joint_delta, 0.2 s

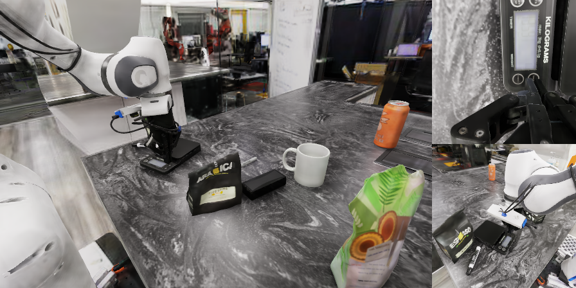R joints -4 -24 25 -152 12 129 95, 365 140 42, 0 0 -100, 100 8 0, 1. Camera 34 -383 390, 65 61 -45, 66 -75 -5

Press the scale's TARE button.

R501509501506503503496500
